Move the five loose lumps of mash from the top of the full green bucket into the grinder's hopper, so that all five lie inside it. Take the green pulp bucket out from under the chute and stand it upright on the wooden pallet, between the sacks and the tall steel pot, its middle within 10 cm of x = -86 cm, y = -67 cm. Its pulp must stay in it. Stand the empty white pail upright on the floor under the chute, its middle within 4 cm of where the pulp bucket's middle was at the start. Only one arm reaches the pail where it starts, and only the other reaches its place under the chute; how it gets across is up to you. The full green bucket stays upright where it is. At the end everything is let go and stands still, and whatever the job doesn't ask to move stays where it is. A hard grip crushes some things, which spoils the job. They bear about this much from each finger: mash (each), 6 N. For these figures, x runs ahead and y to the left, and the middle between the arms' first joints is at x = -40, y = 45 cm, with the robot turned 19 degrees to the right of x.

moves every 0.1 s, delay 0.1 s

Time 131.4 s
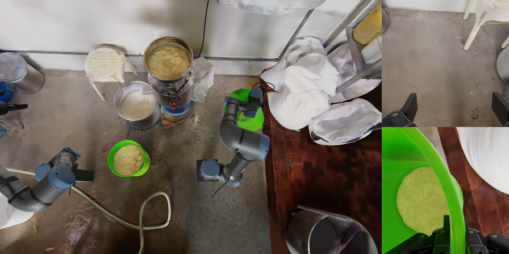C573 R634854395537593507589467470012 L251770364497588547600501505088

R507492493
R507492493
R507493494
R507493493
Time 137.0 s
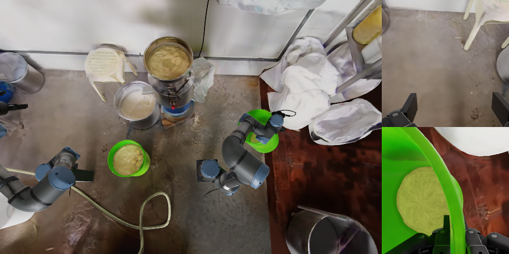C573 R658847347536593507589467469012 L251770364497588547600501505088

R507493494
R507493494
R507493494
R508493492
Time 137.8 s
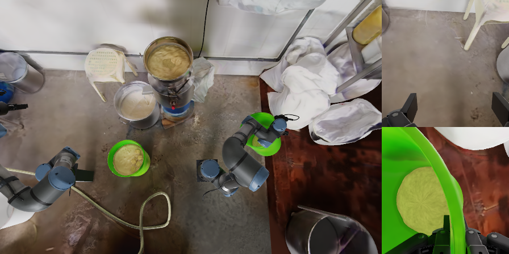C573 R661847340536593507589467469012 L251770364497588547600501505088

R508493492
R508493492
R508493493
R508493493
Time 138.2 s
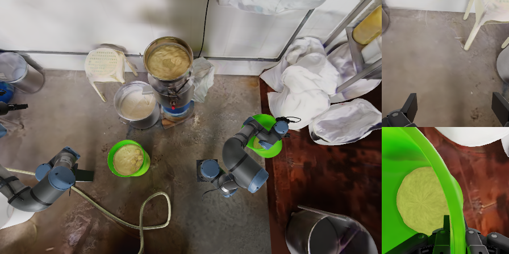C573 R663846336536593507589467469012 L251770364497588547600501505088

R507493493
R507493493
R507493493
R508494492
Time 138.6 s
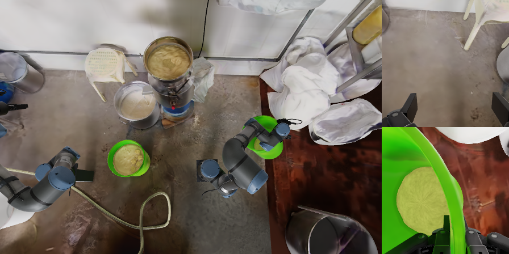C573 R664846333536593507589468469012 L251770364497588547600501505088

R508494492
R508494492
R508494492
R508494493
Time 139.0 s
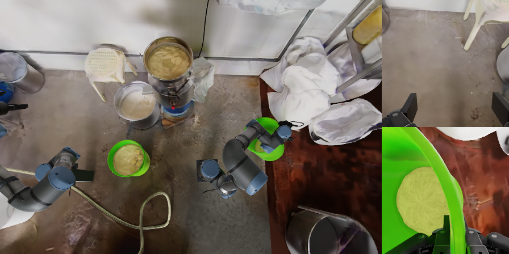C573 R666846329536593507589467469012 L251770364497588547600501505088

R509494493
R509494493
R509494492
R509494493
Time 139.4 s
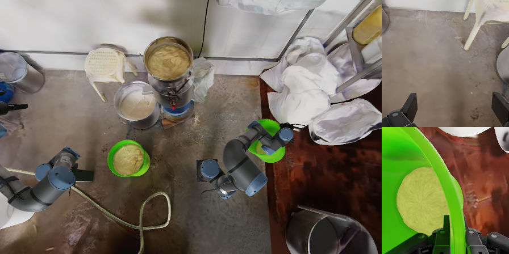C573 R668846326536593507589468469012 L251770364497588547600501505088

R509494493
R509494494
R509493493
R509494493
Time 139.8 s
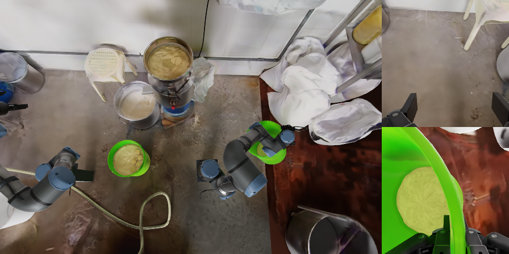C573 R669846322536593507590468469012 L251770364497588547600501505088

R509494493
R509495493
R509494493
R510494492
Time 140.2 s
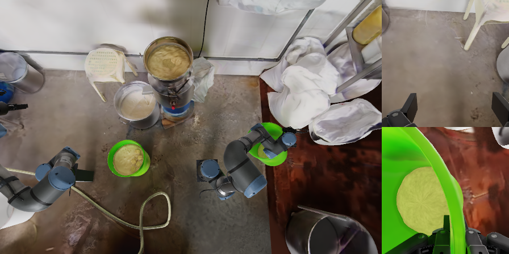C573 R671846318536593507589468469012 L251770364497588547600501505088

R509494493
R510494492
R509494493
R510494492
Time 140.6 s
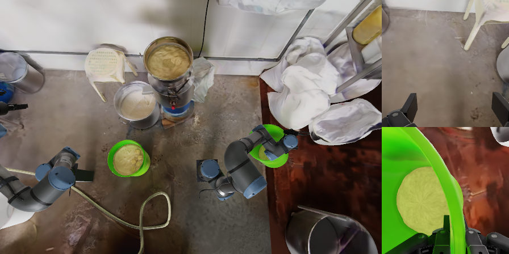C573 R673846315536593508590468469012 L251770364497588547600501505088

R509494494
R509494494
R509494494
R509494492
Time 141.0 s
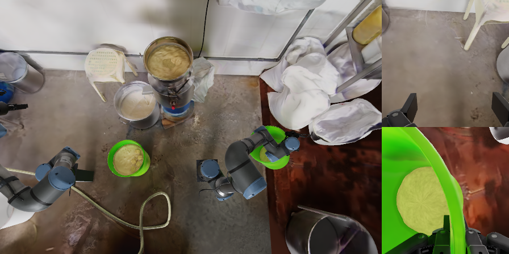C573 R675846312536593508590468469012 L251770364497588547600501505088

R509494492
R509494492
R510494493
R510494492
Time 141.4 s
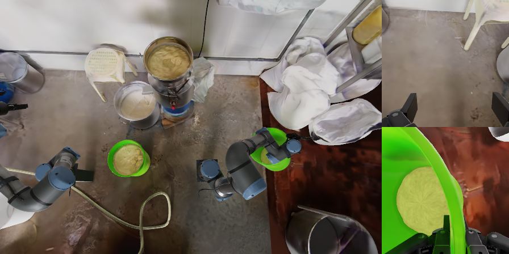C573 R676846308536593508590468469012 L251770364497588547600501505088

R510494492
R509494492
R509494492
R509494493
